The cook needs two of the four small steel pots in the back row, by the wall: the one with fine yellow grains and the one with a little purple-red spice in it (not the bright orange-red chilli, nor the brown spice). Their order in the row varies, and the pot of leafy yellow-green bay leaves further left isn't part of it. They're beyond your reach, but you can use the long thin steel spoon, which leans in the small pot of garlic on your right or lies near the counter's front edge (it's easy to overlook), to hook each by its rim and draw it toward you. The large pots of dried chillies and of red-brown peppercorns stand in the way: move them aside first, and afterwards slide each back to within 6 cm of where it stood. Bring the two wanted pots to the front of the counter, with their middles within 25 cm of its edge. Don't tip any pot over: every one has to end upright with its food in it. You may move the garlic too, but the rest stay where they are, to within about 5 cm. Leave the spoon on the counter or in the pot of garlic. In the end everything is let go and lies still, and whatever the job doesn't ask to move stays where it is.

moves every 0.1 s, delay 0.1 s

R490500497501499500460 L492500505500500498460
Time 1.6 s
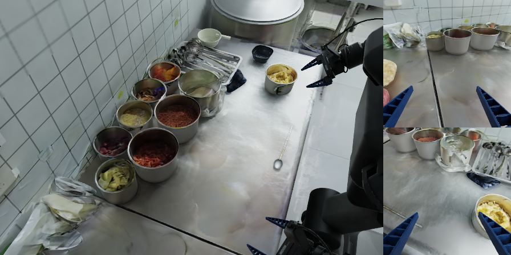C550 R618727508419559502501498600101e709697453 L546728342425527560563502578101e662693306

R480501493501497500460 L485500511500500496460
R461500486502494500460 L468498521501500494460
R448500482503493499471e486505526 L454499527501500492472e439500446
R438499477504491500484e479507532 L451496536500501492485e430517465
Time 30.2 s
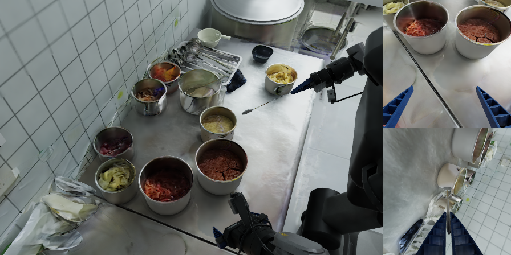C550 R603729490414547482463416460007e705647488 L526731352464567565588500548100e591643274

R539505520500503499494
R539504519500503499494
R538503520500503500494
R537503521
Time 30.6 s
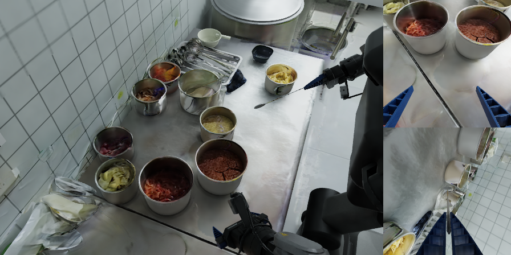C550 R618730498413546485462416461007e707643485 L526731352464567565588500548100e591643274

R538503521500503499494
R537502521500503499494
R533502518500503499494e498497502
R529502517e496498504
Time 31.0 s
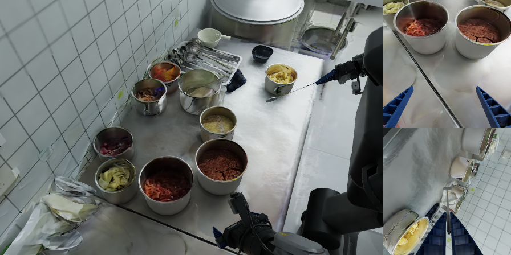C550 R631730505412546487462416462007e708643483 L526731352464567565588500548100e591643274

R521503511499501499494
R515502509
R506500504
R502501501
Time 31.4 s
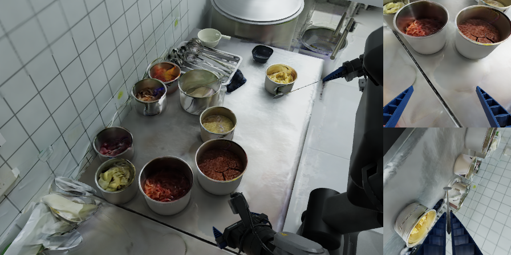C550 R640731510412546489461416463007e708643484 L526731352464567565588500548100e591643274

hold
hold
R496495496500501505494
R493491492500501511494
R479485484498500515494
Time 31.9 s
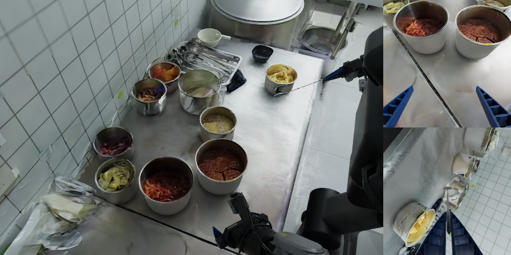C550 R640730510411544489462415463007e708644484 L526731352464567565588500548100e591643274

R467483478496500516494
R452484473494500508494
R444490473494500497494
R441490471494498493494
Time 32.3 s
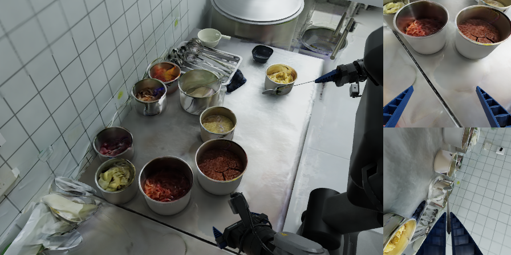C550 R625724501405529488476408469007e710649482 L526731352464567565588500548100e591643274

R443491470493498493494
R443491470493498493494
R442491470494498493494
R444490472494498494494
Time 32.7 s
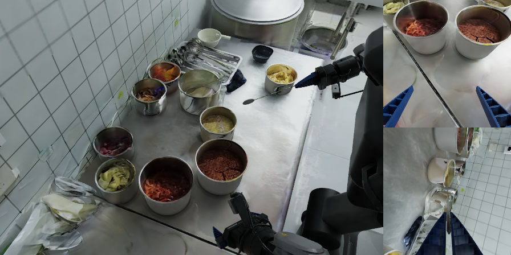C550 R601722490409539484465409478007e704644488 L526731352464567565588500548100e591643274

R447489474494498495494
R460491480497498497494
R472493485498498498494
R486497493
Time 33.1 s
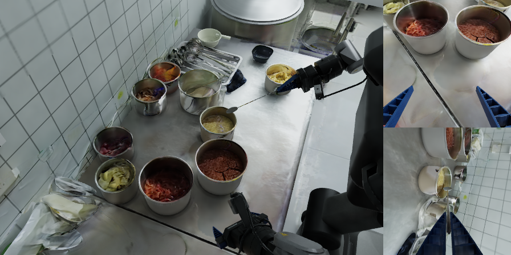C550 R583719481412544480459410483006e697647494 L526731352464567565588500548100e591643274

R495498496
hold
hold
hold
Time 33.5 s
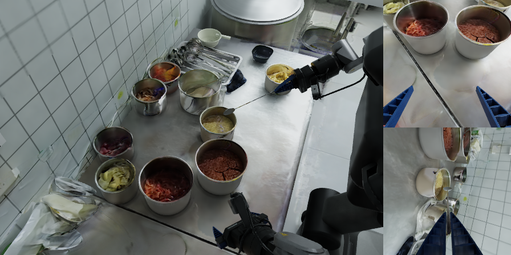C550 R581719480413544479458411484006e695649496 L526731352464567565588500548100e591643274

hold
R494506501501499498494
R489512502503499495494
R489516502503499496494
R492517501501498498494
R496518501
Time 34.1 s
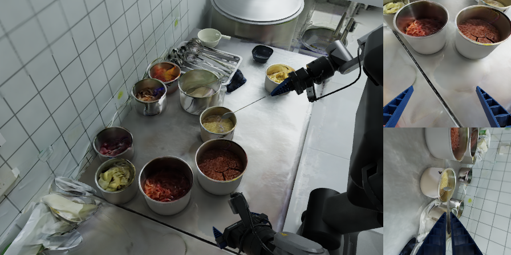C550 R578724480416549479454413481006e692652498 L526731352464567565588500548100e591643274

R498516501
R504508502
R509502503
R514501504
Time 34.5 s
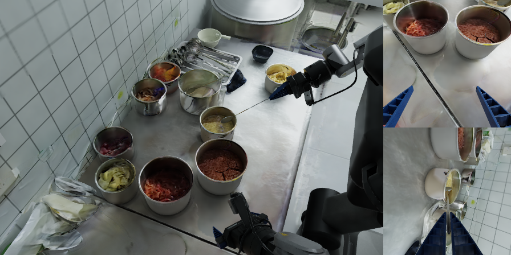C550 R578729481416550478454413481006e690655499 L526731352464567565588500548100e591643274

R518502505502500500494
R523502507504498500494
R527503508504497500494
R529505510506496499494
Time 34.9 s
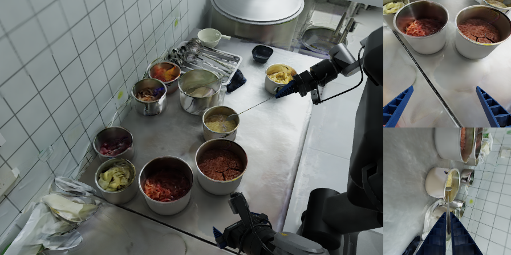C550 R584728482415549478456413478006e693650498 L526731352464567565588500548100e591643274

R530505511508496499494
R532506513509497499494
R533506514509497500494
R533506516507499499494
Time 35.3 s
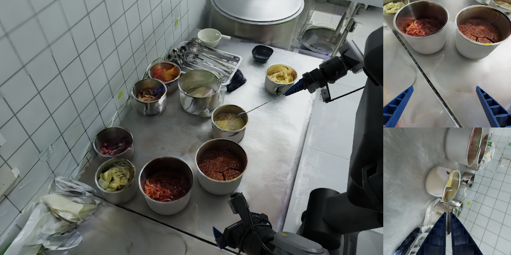C550 R595728486416549478460416464007e697643494 L526731352464567565588500548100e591643274

R532505517504501498494
R532505519
R532505521
R531506524500500498494
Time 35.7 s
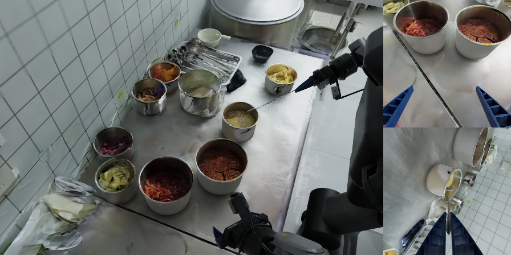C550 R607728491416550479461417459007e700639491 L526731352464567565588500548100e591643274

R531506525
R531506526
R533506525501500498494
R533506525501501499494
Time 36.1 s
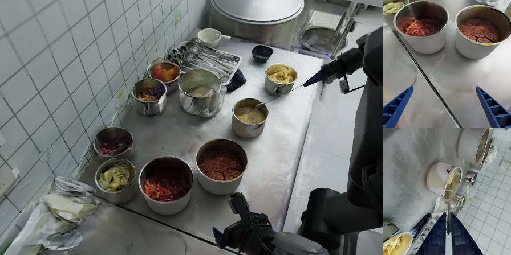C550 R618728500416549478462417459007e700638490 L526731352464567565588500548100e591643274

R533506525
R531505524500502498494
R530504523501503498494
R527504520501503499494
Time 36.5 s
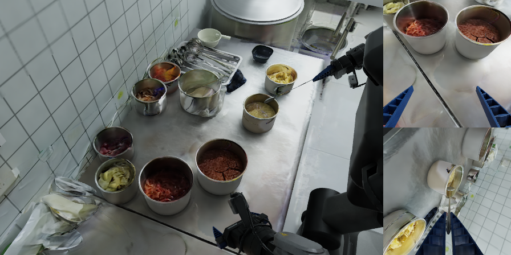C550 R628729508416549478462417460007e700639491 L526731352464567565588500548100e591643274

R524504518501503499494
R518503514
R514503510
R509503506
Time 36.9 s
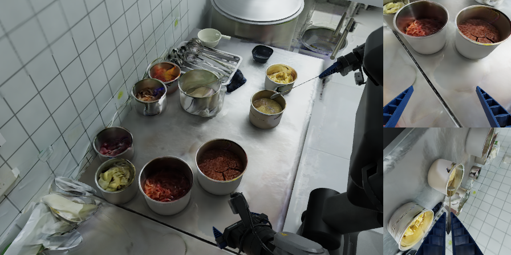C550 R637729514415549481461417460007e700641491 L526731352464567565588500548100e591643274

R505503504
R503502502
R503502502
R503502502
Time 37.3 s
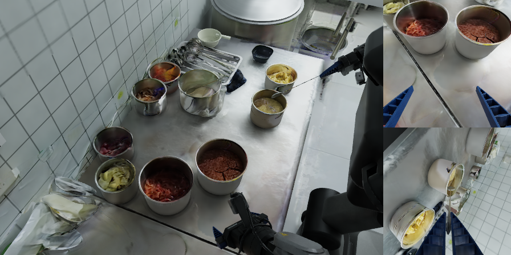C550 R638729515415549481461417460007e700642491 L526731352464567565588500548100e591643274

R503502502
R503502502
R503502502
R503502502
R502502501
hold
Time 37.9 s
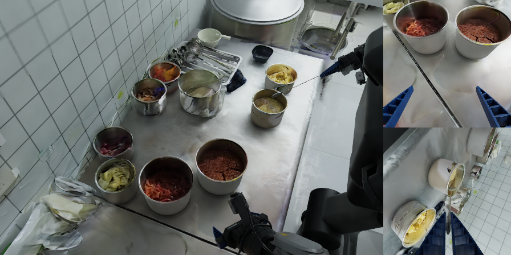C550 R638729515415550482460418460008e700641491 L526731352464567565588500548100e591643274

hold
hold
R499495496499500504493
R497490492498500509493
R497488492498500513493
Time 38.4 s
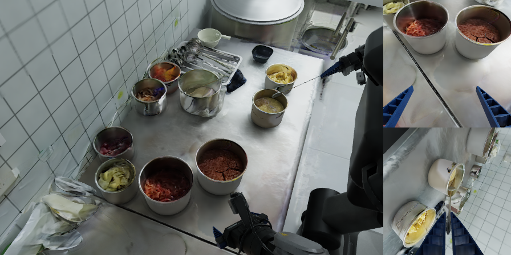C550 R639729515414548482462416461007e701643490 L526731352464567565588500548100e591643274

R496490495498500515494
R495490496497500516494
R494490496497499516494
R471492487497500511494
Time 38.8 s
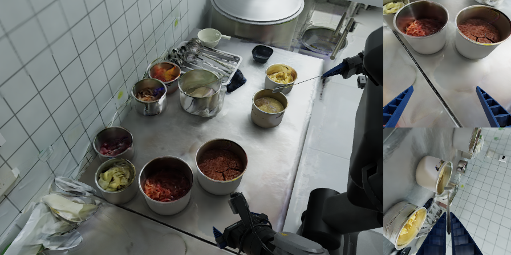C550 R640727513408534482475410464006e705652488 L526731352464567565588500548100e591643274

R448494478496501505494
R438491470494500502494
R440492469494500501494
R439492468495500501494
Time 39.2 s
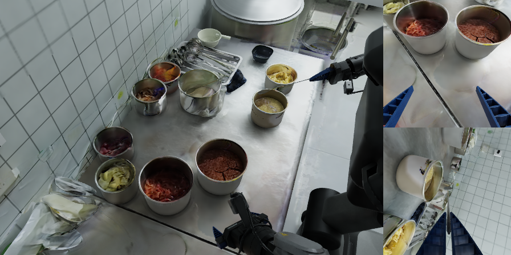C550 R621727506405527483479407470006e705653488 L526731352464567565588500548100e591643274

R438492469495500500494
R436490469495499501494
R436489469495499502494
R436490469495500501494
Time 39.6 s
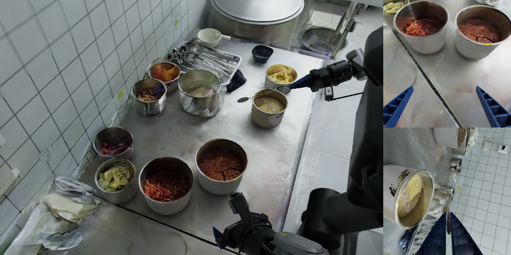C550 R598728495406530484474406477006e702656491 L526731352464567565588500548100e591643274

R435488468495500501494
R435487468495500502494
R435486468495500503494
R434485470496500502494
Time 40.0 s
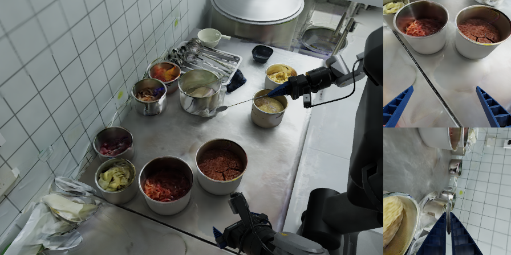C550 R574729484407533485469406484006e695671493 L526731352464567565588500548100e591643274

R433483471497499502494
R432480473499498501494
R432481476501498500494
R432478480503496501494
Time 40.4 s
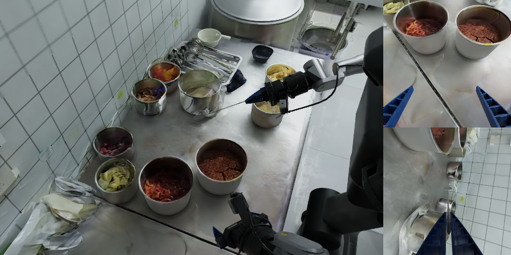C550 R549728475408537484465407487006e678689493 L526731352464567565588500548100e591643274

R432477482505496500494
R432478484507496499494
R432478481506496500494
R432482480505497501494
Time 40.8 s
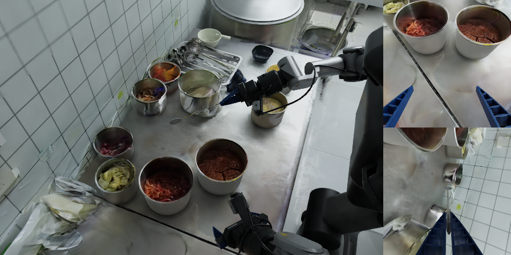C550 R524725469411543484461411479006e651696493 L526731352464567565588500548100e591643274

R433486477504498502494
R435491474502499503494e439505467
R437495473501500504494
R441497473499501504494
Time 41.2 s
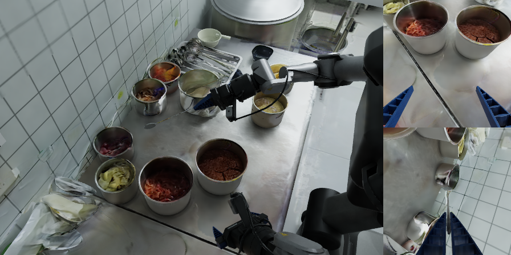C550 R498725461412544485460412473006e626696484 L526731352464567565588500548100e591643274

R445497474500501504494
R459495480500501504494
R472493486500501503494
R485492494
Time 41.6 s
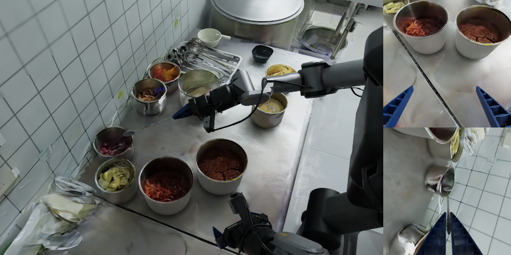C550 R480727453410543487461411474006e610694470 L526731352464567565588500548100e591643274

R493490496
R496491498
R497491498
R497491498499499503494
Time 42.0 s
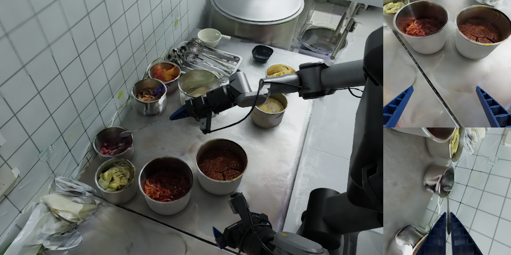C550 R478727452410543488461412474006e607693468 L526731352464567565588500548100e591643274

R498493499
R499497501
hold
hold
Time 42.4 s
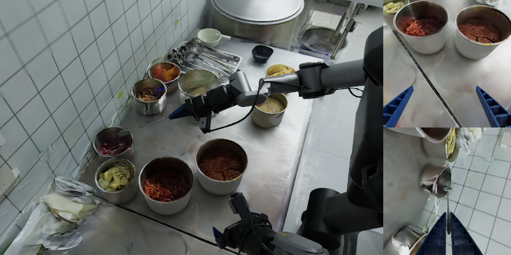C550 R477726451410541487463411474006e607693468 L526731352464567565588500548100e591643274

hold
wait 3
R492504501501500497494
R485509502501500494494
R485512500501500495494
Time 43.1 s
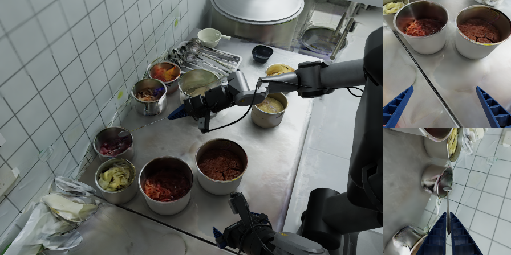C550 R475727452411543487461412474006e605691467 L526731352464567565588500548100e591643274

R489516500501500497494
R496519500
R499517500
R505510501
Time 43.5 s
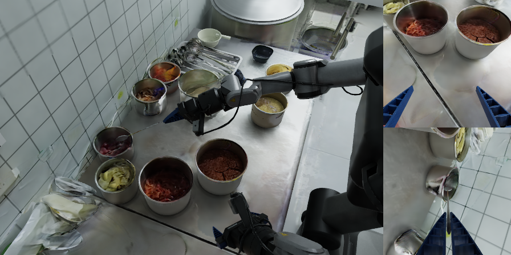C550 R472733452412547487458413473006e599686461 L526731352464567565588500548100e591643274

R511504502500499499494
R519502507
R524504510500499498494
R530503513500498498494
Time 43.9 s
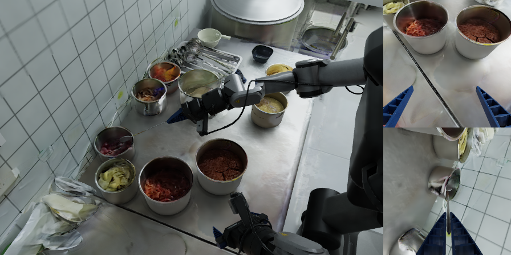C550 R476734453413547486458414472006e604689467 L526731352464567565588500548100e591643274

R534502515500498498494
R537503517500499497494
R537503516500499497494
R537503515
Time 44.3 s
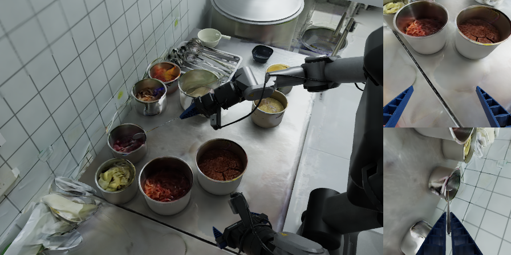C550 R487733458414549484457414471006e614693477 L526731352464567565588500548100e591643274

R537503514500499498494
R538504513
R538504513499500498494
R539505512498501498494
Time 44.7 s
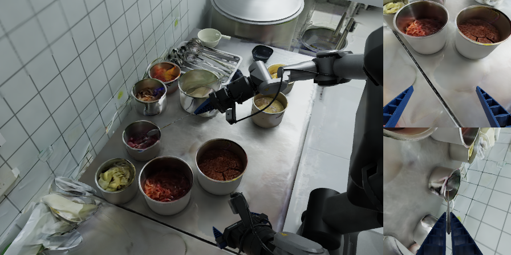C550 R503732464415550482456415471006e629695488 L526731352464567565588500548100e591643274

R539505511498502499494
R539506510498502499494
R539506509497503498494
R539505509496503498494
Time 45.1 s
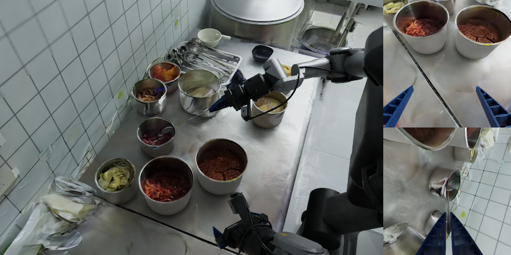C550 R518732467415549483455414475006e643695493 L526731352464567565588500548100e591643274

R539505509496503499494
R538505509496503499494
R537505507496503499494
R536504506496503498494
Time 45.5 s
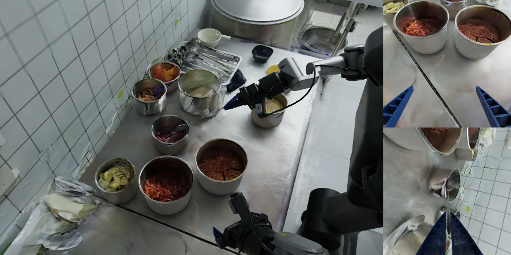C550 R533732470414549483454413481006e658694495 L526731352464567565588500548100e591643274

R535504506496503498494
R533504506495504499494e534496496
R533504505494504499494e534496494
R533505504494504498494
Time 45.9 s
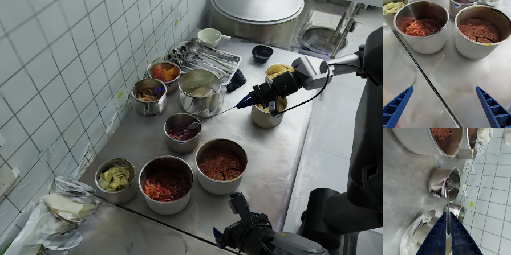C550 R544732472414548484453412488006e670692495 L526731352464567565588500548100e591643274

R533505504494504498494
R533504504493504498494
R533505504492504498494
R533505504492504498494
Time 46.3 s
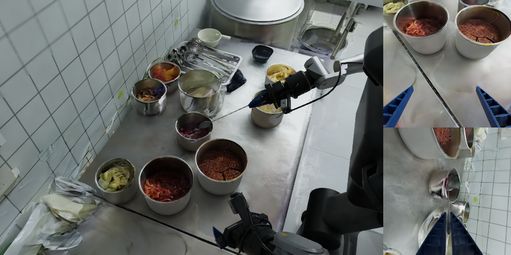C550 R558733473413547483452412500006e683687493 L526731352464567565588500548100e591643274

R534505504491504498494
R534505503491503498494
R534506503491503498494
R533507502490504497494
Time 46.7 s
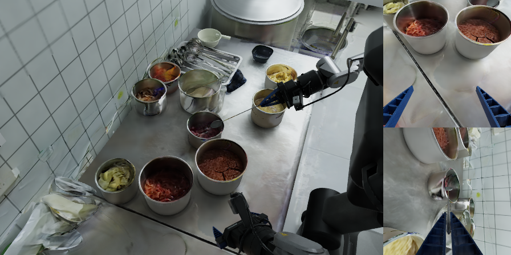C550 R568733475413545482452413512006e692678493 L526731352464567565588500548100e591643274

R533507502490504497494
R534506500490503497494
R534506500491503497494
R535506498491503497494
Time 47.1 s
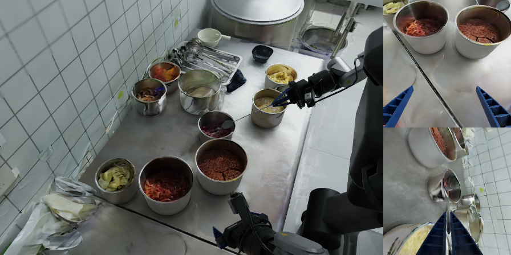C550 R582733475412543479452417529006e696663495 L526731352464567565588500548100e591643274

R535506497491503497494
R535506496492503497494
R536506495492503497494
R537506494493502497494
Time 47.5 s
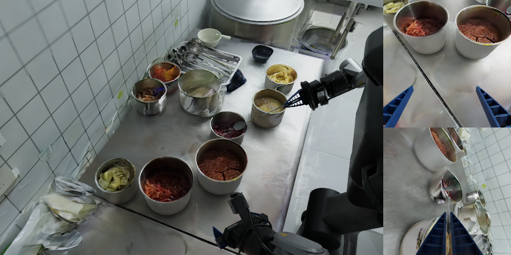C550 R593733474412542478453421540006e697653495 L526731352464567565588500548100e591643274

R538507494494501497494
R539507493496501497494
R540506492498500498494
R536505493
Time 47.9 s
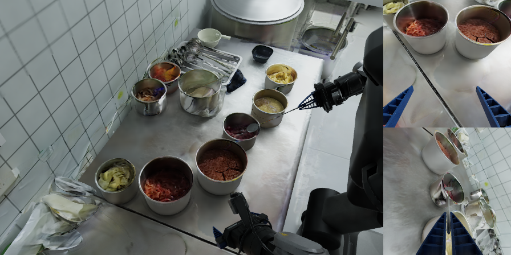C550 R606734472412540476453425547007e697646495 L526731352464567565588500548100e591643274

R532506494
R524505495
R519504496
R511503498
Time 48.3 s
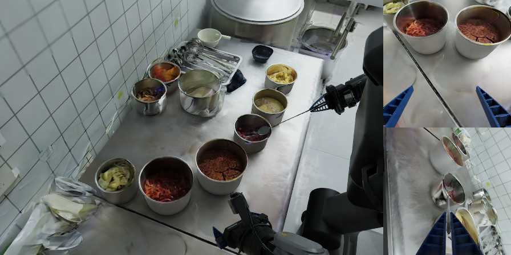C550 R618734469412540475453426547006e699643493 L526731352464567565588500548100e591643274

R506503499
R503502500
R503502500
R503502500
R502502500
R502502500
R502501500
hold
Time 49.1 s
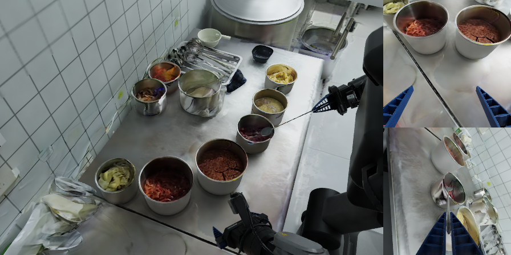C550 R620735468412541475452426547006e699643492 L526731352464567565588500548100e591643274

hold
hold
hold
R497496503499500504494 L494504503
R494492505498500509494 L487508507499501499500
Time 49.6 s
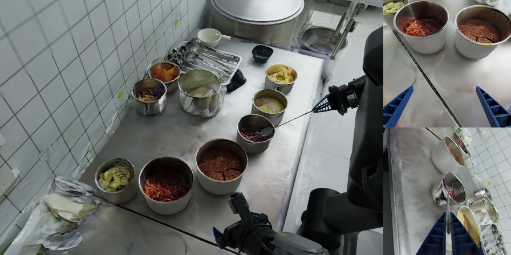C550 R620735469412541475452426548006e699643492 L526731352465567565588500548100e591643275

R494493503497499511494 L485508507
R496496500497498510494 L486506506
R497498499497498510494 L487506506499501500500
R496497499496499510494 L486505507
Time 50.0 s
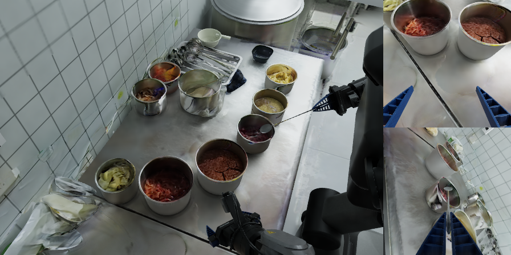C550 R620734469409530472459423550006e702649491 L521735354466569564588500547100e584644277

R496497499496499509494 L486505507499501500500
R497497498496498509494 L488506507499501500500
R491498490493494504494 L482509510498502500500
R484498483490489499494 L477513512498503499500
